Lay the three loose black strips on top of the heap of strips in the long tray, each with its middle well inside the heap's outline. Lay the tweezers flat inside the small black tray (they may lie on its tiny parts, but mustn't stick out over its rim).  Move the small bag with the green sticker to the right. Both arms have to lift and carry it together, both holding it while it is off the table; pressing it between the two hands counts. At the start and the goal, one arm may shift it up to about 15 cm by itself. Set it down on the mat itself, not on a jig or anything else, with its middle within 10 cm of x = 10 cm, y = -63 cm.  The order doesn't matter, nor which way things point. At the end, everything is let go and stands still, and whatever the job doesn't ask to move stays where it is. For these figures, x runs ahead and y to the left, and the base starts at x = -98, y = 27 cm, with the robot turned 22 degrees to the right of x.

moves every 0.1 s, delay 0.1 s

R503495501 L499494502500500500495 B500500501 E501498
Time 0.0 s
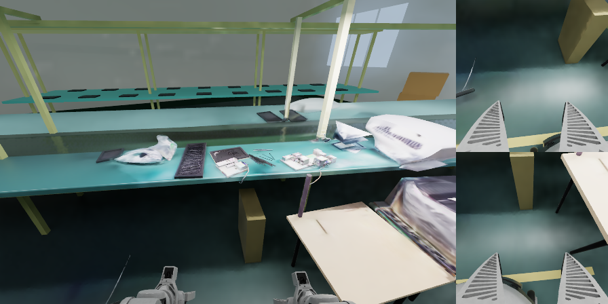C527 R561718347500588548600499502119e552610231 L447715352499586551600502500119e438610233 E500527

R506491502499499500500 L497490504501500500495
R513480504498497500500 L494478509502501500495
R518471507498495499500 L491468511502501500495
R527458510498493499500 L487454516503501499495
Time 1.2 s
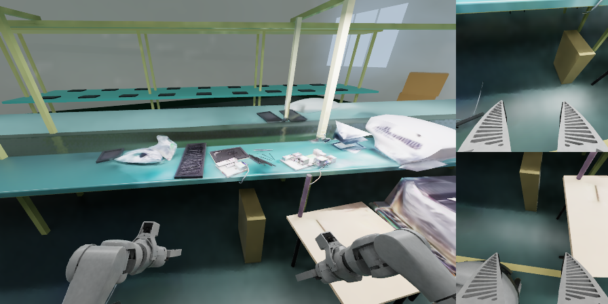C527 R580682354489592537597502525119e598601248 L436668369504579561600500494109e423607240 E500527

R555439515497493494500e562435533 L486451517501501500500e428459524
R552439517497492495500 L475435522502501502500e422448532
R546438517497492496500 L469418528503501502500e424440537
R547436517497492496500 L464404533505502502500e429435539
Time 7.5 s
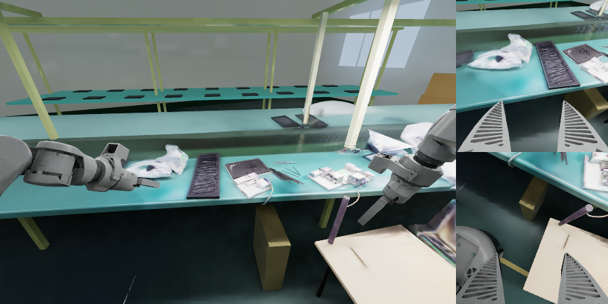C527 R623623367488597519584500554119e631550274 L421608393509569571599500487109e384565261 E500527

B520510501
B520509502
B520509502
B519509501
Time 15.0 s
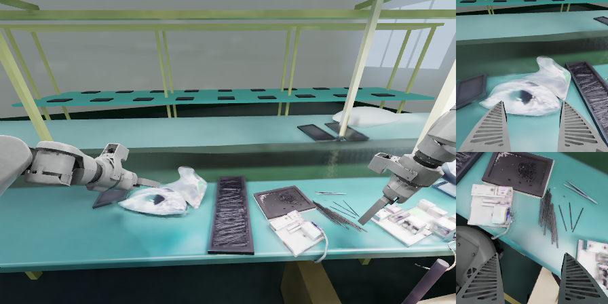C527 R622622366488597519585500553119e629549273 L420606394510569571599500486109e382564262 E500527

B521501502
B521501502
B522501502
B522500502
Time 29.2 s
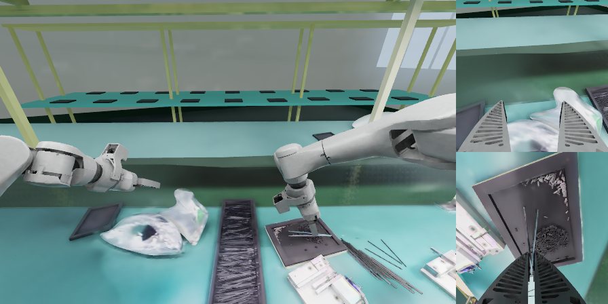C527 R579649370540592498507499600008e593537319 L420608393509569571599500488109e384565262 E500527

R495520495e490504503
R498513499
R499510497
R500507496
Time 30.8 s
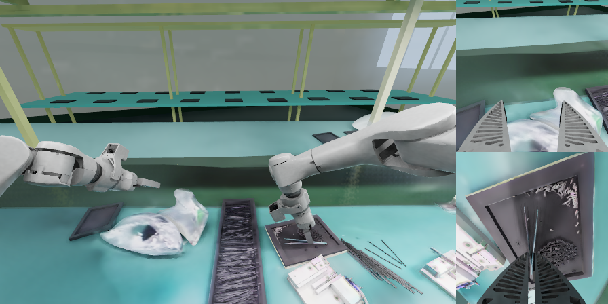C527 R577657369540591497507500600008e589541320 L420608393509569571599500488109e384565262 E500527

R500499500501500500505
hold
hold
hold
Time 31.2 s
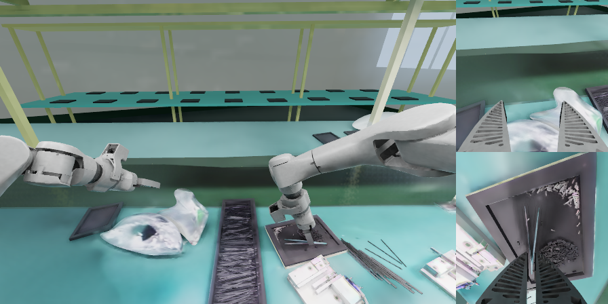C527 R577657368540591497507500600013e589541320 L420608393509569571599500488109e384565262 E500527

R500495501501502501500
R500491501501505501500
R502481500502511502500
R504474499503515503500
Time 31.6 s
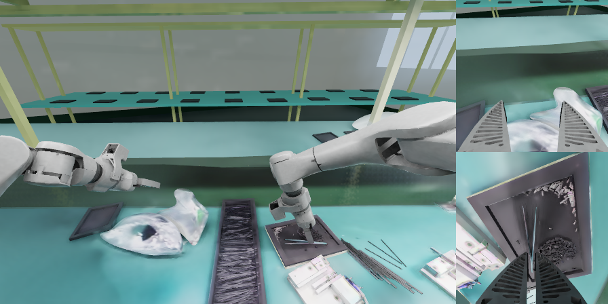C527 R577655369539592496512499599013e590540320 L420608393509569571599500488109e384565262 E500527

R514473499505520504500
R520476497505522505500
R536484495506525505500e528493485
R546492494506527505500e531490482
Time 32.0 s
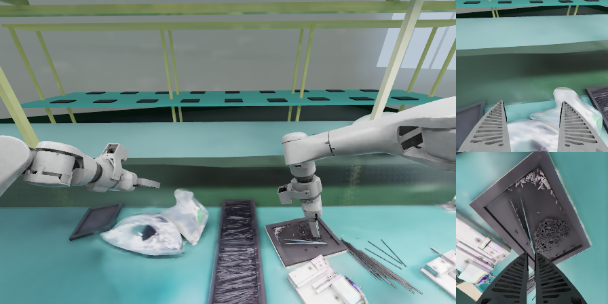C527 R582645368531595492539495592013e597537317 L420608393509569571599500488109e384565262 E500527

R555494496507529505500
R559496496507530506500
R560498494507530506500
R560500492507530506500
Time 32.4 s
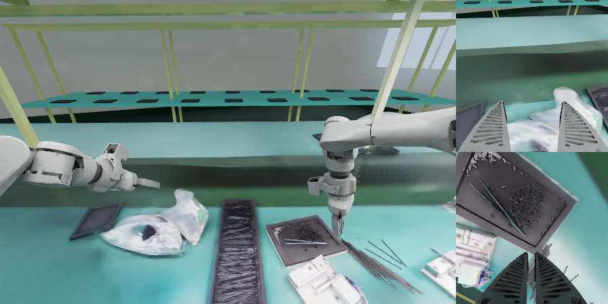C527 R602644366518598491572493569013e610536308 L420608393509569571599500488109e384565261 E500527

R560500491507530506500
R560502490506530506500
R558505489505530506500e517503477
R556507490506529506500e514503480
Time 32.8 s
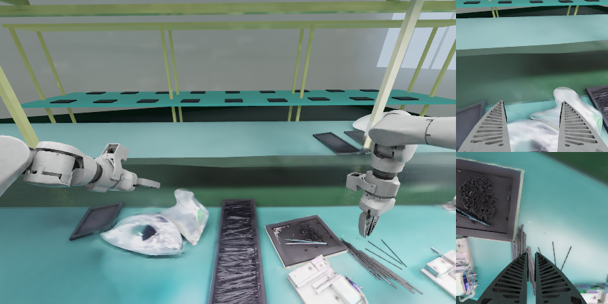C527 R625644364506600495594496534013e620539298 L420608393509569571599500488109e384565262 E500527

R551509497506521504500
R544516495503513502500
R535526493501506501500
R530530494
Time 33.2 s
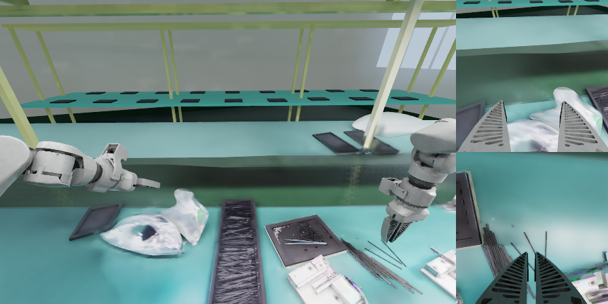C527 R643649363499600500600501508013e623541294 L420608393509569571599500488109e384565261 E500527

R521525495
R513517496
R505509498
R502504498
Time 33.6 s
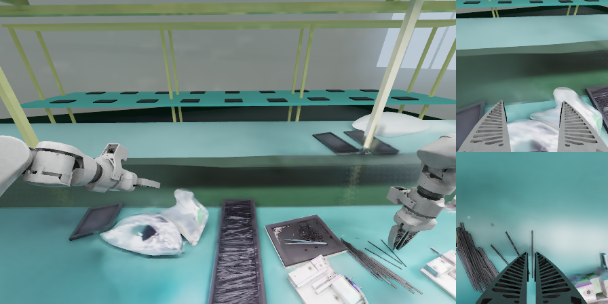C527 R651657362499600501600501507013e621545295 L420608393509569571599500488109e384565261 E500527

R500501498
R501501498
R501501498
R501501498
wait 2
R500503499
R500505499
R500505499
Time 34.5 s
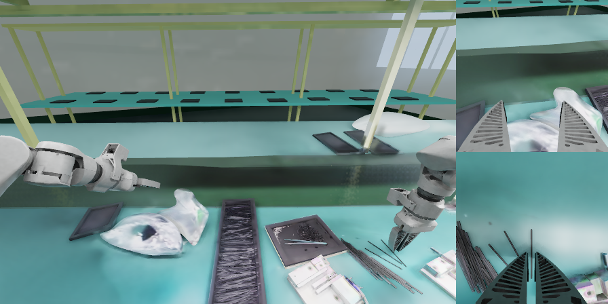C527 R651658361499600500600501507013e621546295 L420608393509569571599500488109e384565261 E500527

R499505499
R499504501
R499503501
R499502502
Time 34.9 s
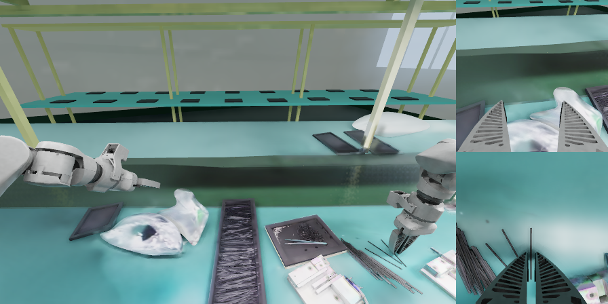C527 R651660360500600500600500507013e621547295 L420608393509569571599500488109e384565261 E500527

R499502502
R498501502
R498501502
R498500502
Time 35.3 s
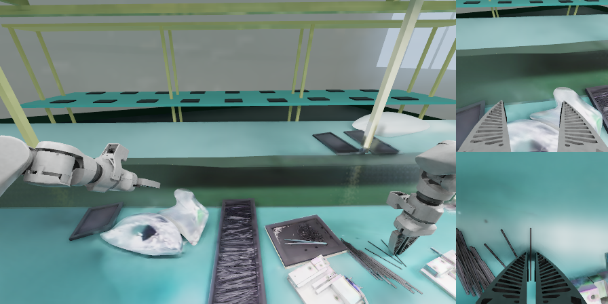C527 R651661360500600500600500507013e621548295 L420608393509569571599500488109e384565261 E500527

R498500502
R498500502
R498500502
R499500502
R499500502
R498500502
R498500502
R499500502
R499500502
R498500502
R498500502
R499500502
R499500502
R498500502
R498501502
R499501502
R499501502
R498501502
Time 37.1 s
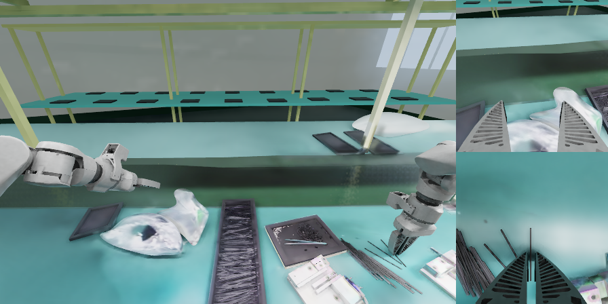C527 R651661360500600500600500507013e621548295 L420607393509569571599500488109e384565262 E500527

R498501502
R499501502
R499501502
R498501502
R498501502
R499501502
R499501502
R498501502
R498501502
R499501502
R499501502
R498501502500500500493
R498501502500500500493
R499501502
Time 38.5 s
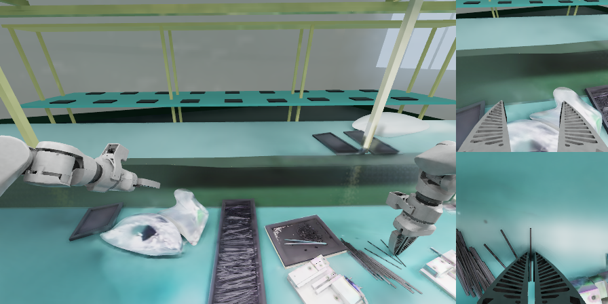C527 R651661361500600500600500507005e620548295 L420607393509569572599500488109e384565262 E500527

R500500501
R499497501
R499493501
R498484502
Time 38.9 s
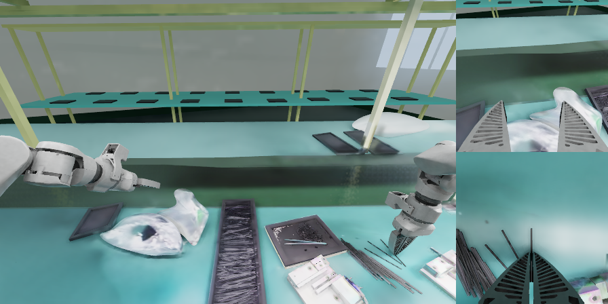C527 R651661361499600500600501507002e620547295 L420607393509569572599500488109e384565262 E500527

R498476502
R496473504
R494474505
R495481504
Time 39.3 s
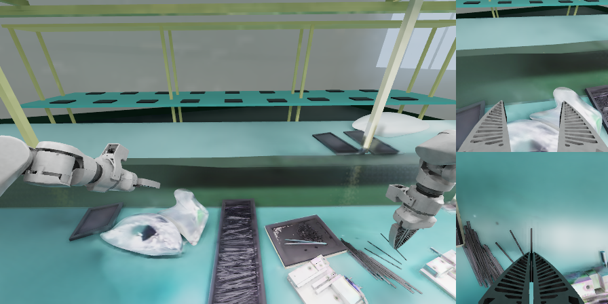C527 R649653362499600500600501507002e622544294 L420607393509569572599500488109e384565262 E500527

R497487503
R499493502
R500497501
hold
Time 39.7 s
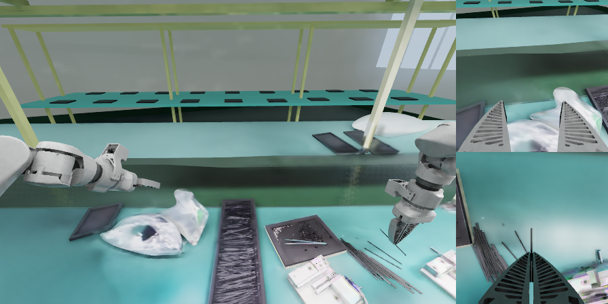C527 R647649362499600500600501507002e622541294 L420607393509569572599500488109e384565262 E500527

hold
R500498501
R500498501
hold
hold
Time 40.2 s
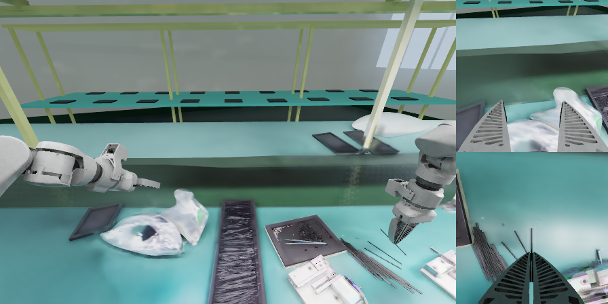C527 R647648362500600500600500507002e622541294 L420607393509569572599500488109e384565262 E500527

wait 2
R495499500
R490498500
R476496499500498500500
R465494499500497500500
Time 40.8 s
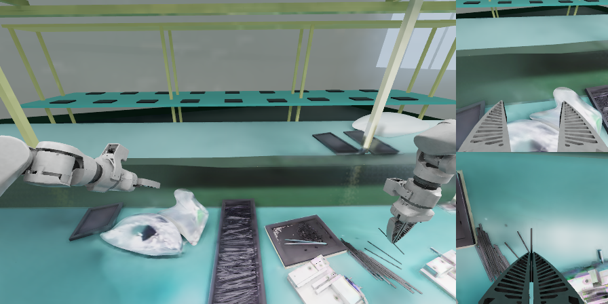C527 R644647363500600500600500507002e623541294 L420607393509569572599500488109e384565262 E500527

R451492497499496501500
R442492496499496500500
R435496495499495500500e501494499
R433499493499494500500e499492502
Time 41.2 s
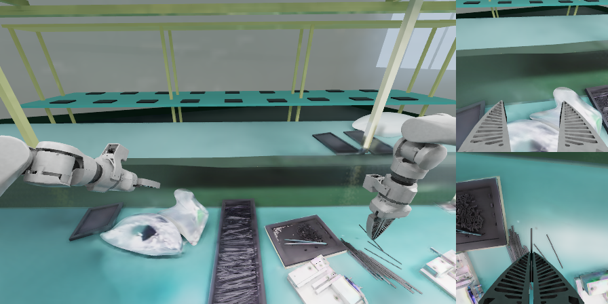C527 R623644362499600500599501512002e624539293 L420607393509569572599500488109e384565262 E500527

R431495502501494499500
R431497504501495499500
R431500502501495500500
R431500502501495500500
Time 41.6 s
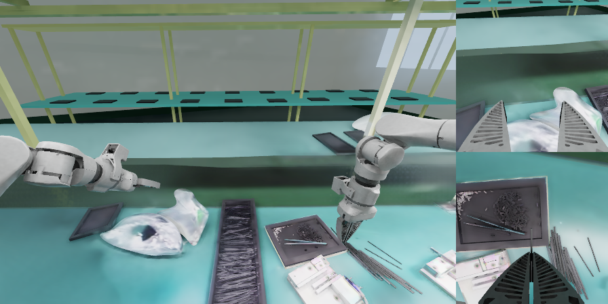C527 R595643360499600499598501519002e622537296 L420607393509569572599500488109e384565262 E500527

R430500501500495500500
R429500501500494500500
R430501500501494499500
R429501499501495499500
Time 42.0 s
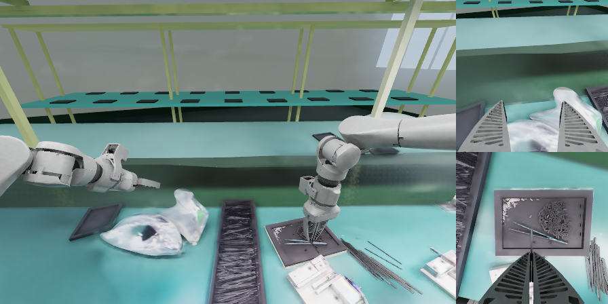C527 R567643360499600500597501525002e614534304 L420607393509569572599500488109e384565262 E500527

R428501498500495500500e463485532
R428502498500494500500e457484532
R427499502501494500500
R428500501500495500500
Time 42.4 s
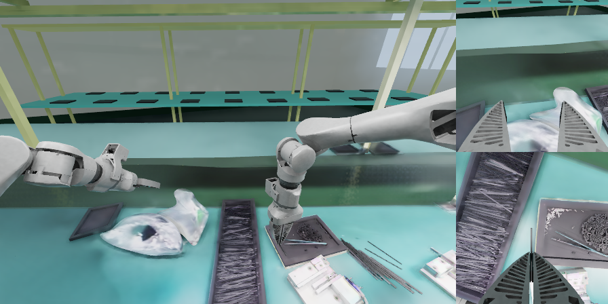C527 R539643358499600500595501532002e600530315 L420607393509569572599500488109e384565262 E500527

R433503499500495499500
R437505498500495499500e447496519
R451514497500496500500e455500513
R463520500501497500500
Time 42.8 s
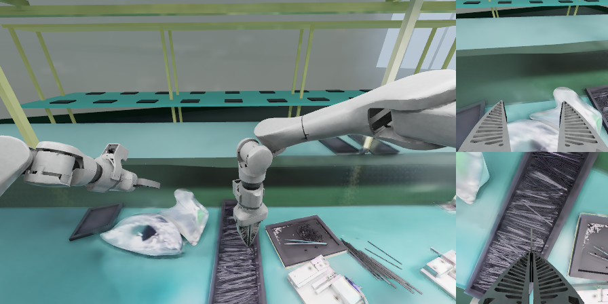C527 R514644357499600500593501538002e581530323 L420607393509569572599500488109e384565262 E500527

R479527499
R489531498
R496524498
R499517498
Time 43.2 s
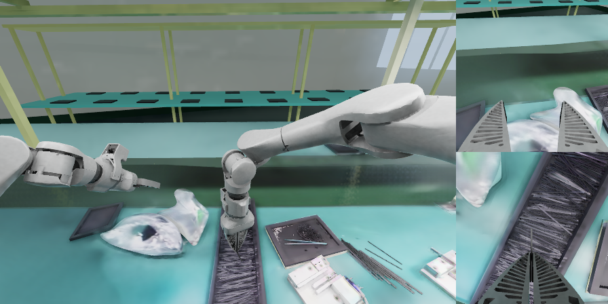C527 R506652358500600500592500539002e573534325 L420607393509569572599500488109e384565262 E500527

R499509499
R500505500
R500503500
R500503500
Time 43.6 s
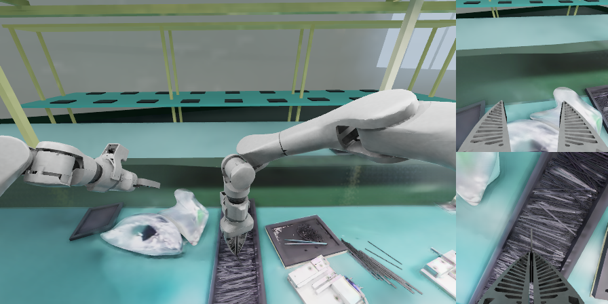C527 R506655357500600500592500539002e572536325 L420607393509569572599500488109e384565262 E500527

R500503500
R500503500
hold
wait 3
R500500500500500500512
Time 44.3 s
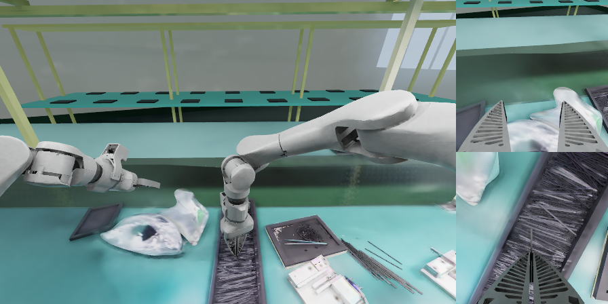C527 R506656357500600500592500539002e572536325 L420607393509569572599500488109e384565262 E500527

R500500500500500500512
R500500500500500500508
hold
hold
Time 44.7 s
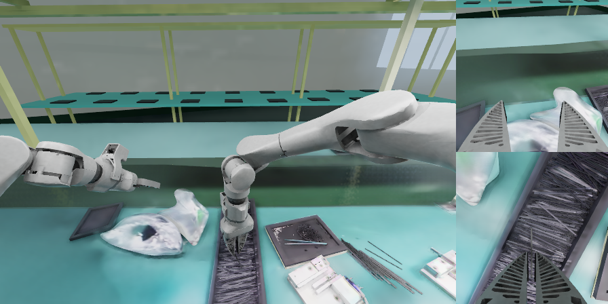C527 R506656357500600500592500539013e572536325 L420607393509569572599500488109e384565262 E500527

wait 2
R500495500
R500490500
R507478500
R512469500500498500500
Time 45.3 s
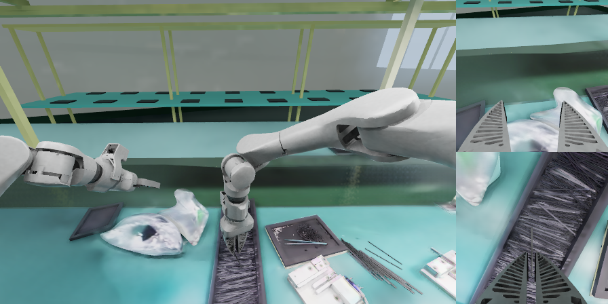C527 R506653357499600500592500539013e573534325 L420607393509569571599500488109e384565262 E500527

R527472502
R539479503500498500500
R555490503e539482488
R564495502500498500500e545487483
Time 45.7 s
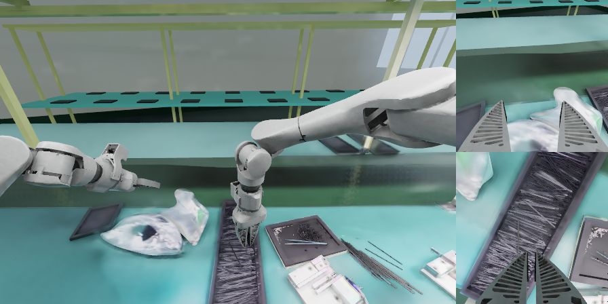C527 R518645357500600500591500542013e583528322 L420607393509569571599500488109e384565262 E500527

R568496502
R569497500500498501500
R570498500
R570498499499499500500
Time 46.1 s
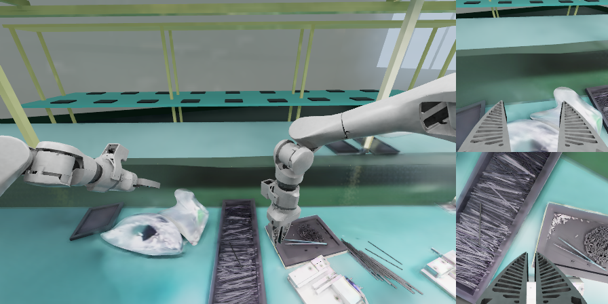C527 R545645359500600501589500545013e600526315 L420607393509569571599500488109e384565262 E500527

R570498499499499500500
R570498499499499500500e532512471
R569498500500499501500e529512471
R570501496
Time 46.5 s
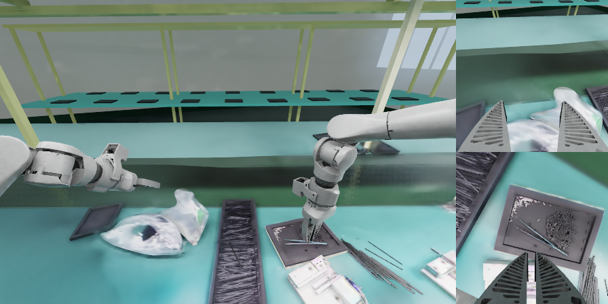C527 R573644361500600501587499549013e614528305 L420607393509569571599500488109e384565262 E500527

R569500496499499501500
R569499499
R568498499499500500500
R568498500500499500500
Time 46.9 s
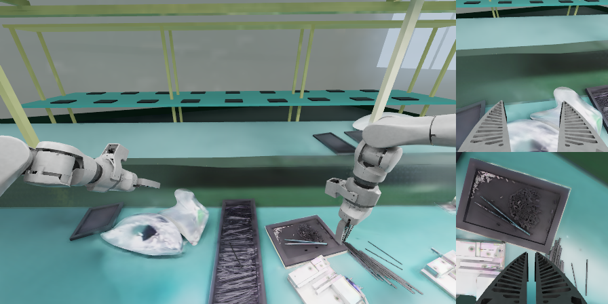C527 R602645360500600500586500551013e623531294 L420607393509569571599500488109e384565262 E500527

R564499504
R562501505501499501500
R552510505
R543517505
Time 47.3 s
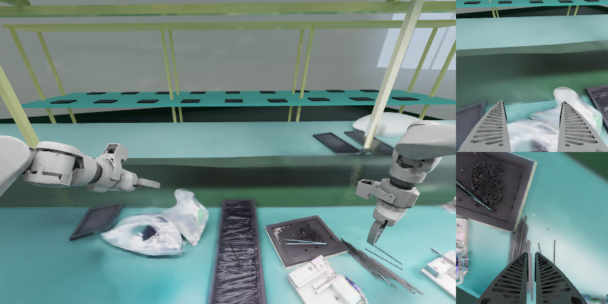C527 R628646361500600500585500553013e626532289 L420607393509569571599500488109e384565262 E500527

R533525501
R528529499
R519524498
R512516498
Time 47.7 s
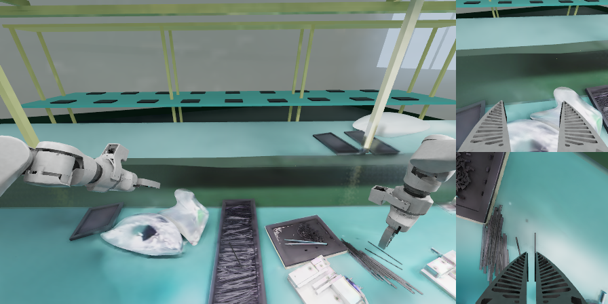C527 R641655362500600500585500553013e626536289 L420607393509569571599500488109e384565262 E500527

R504507500
R500502501
R499500502
R499499502
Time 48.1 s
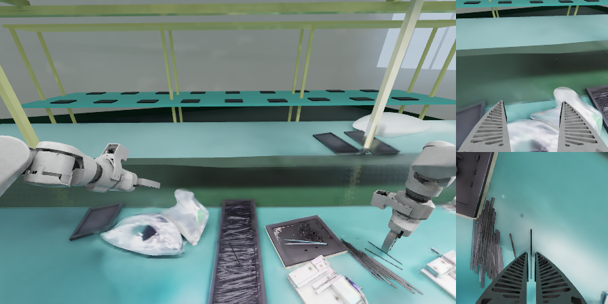C527 R643658362500600500585500553013e625538290 L420607393509569571599500488109e384565262 E500527

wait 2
R499502500
R499504499
R500506499
R500506499
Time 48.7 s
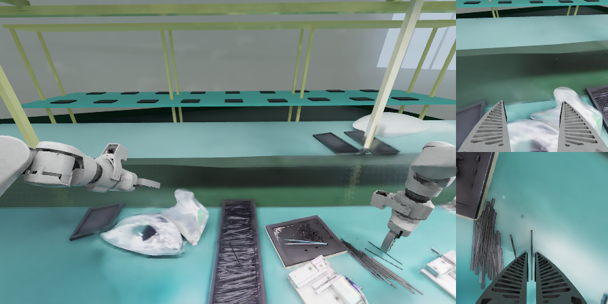C527 R643659362500600500585500553013e625538290 L420607393509569571599500488109e384565262 E500527

R501504500
R501503500
R501503501
R501503501
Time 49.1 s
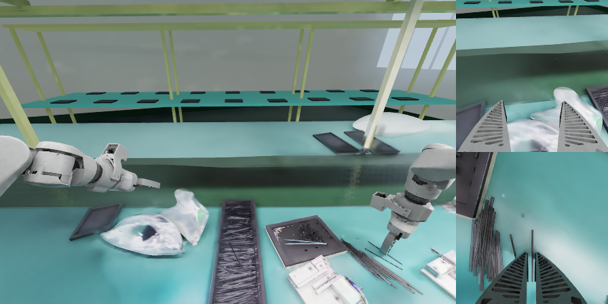C527 R643660361500600500585501553013e625539290 L420607393509569571599500488109e384565262 E500527

R501502501
hold
hold
hold
hold
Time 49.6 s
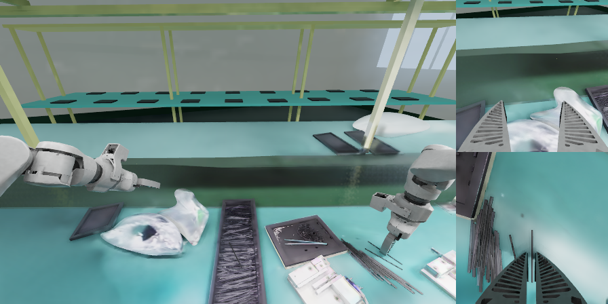C527 R643661361500600500585500553013e625539290 L420607393509569571599500488109e384565262 E500527

hold
R500500500500500500493
R500500500500500500493
hold
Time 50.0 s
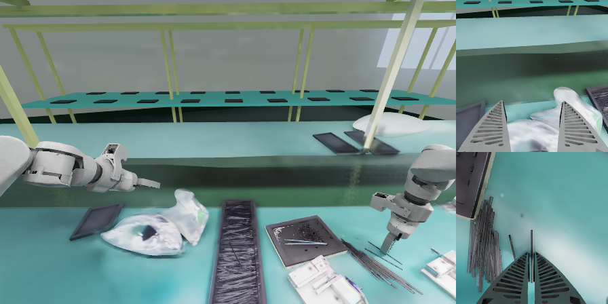C527 R643661361500600500585500553005e625539290 L420607393509569571599500488109e384565262 E500527

hold
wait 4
R500497500
R500494500
R499485499
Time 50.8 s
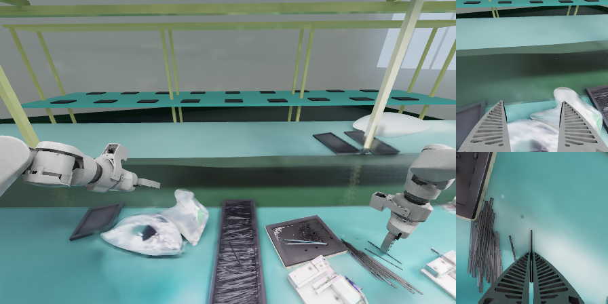C527 R642660362500600500585500553002e625539290 L420607393509569571599500488109e384565262 E500527

R498478497
R494474499
R491474499
R493481499
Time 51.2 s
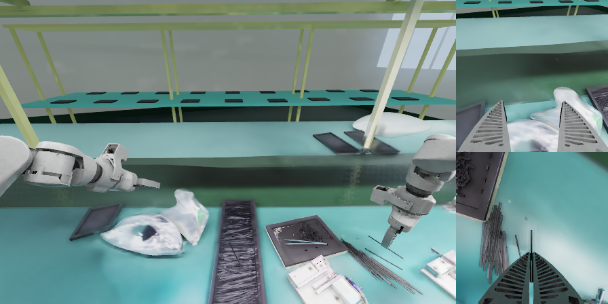C527 R640652362500600500585500553002e626535289 L420607393509569571599500488109e384565262 E500527

R496488499
R499495498
R500498497
R501500497
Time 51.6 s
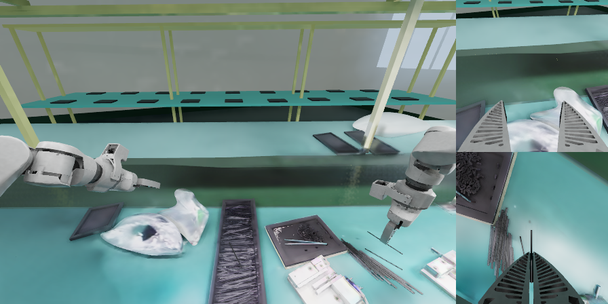C527 R638648362499600501585500553003e627532288 L420607393509569571599500488109e384565262 E500527

R502500497
R502501497
R502501497
R502500498
hold
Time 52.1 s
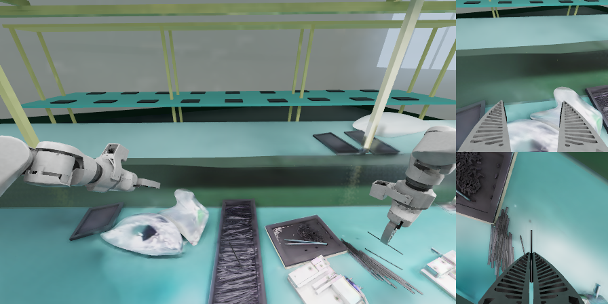C527 R638648362500600500585500553003e627532288 L420607393509569571599500488109e384565262 E500527

hold
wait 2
R494499500
R489498501
R473495503
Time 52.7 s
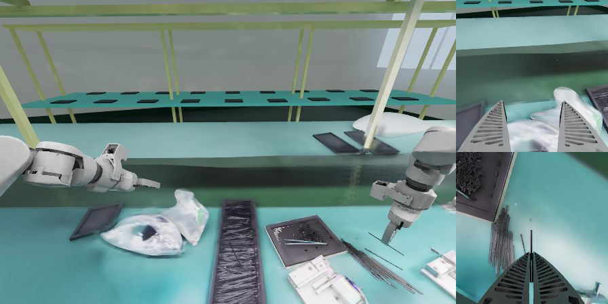C527 R638648361500600500585500553003e627532288 L420607393509569571599500488109e384565262 E500527

R462492505
R446491505
R437490506
R430494504
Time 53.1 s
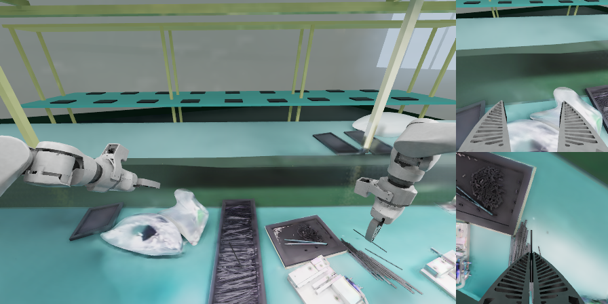C527 R621645363499600501585500552003e625531290 L420607393509569571599500488109e384565262 E500527

R429499501
R429502499
R429503500
R429504501
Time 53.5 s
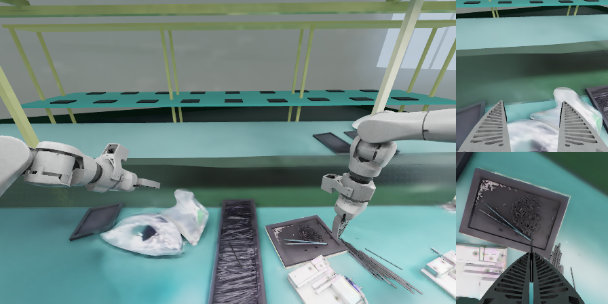C527 R592643364499600501586500552003e619531299 L420607393509569571599500488109e384565262 E500527

R429503503
R428502506
R425501507
R426501506
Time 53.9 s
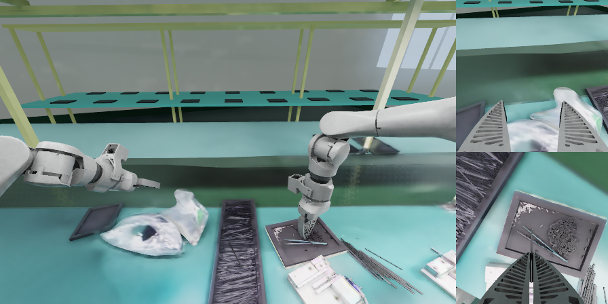C527 R563643364499600500585501552003e607530311 L420607393509569571599500488109e384565262 E500527

R427501506e454492528
R426502506
R425500508
R428501506
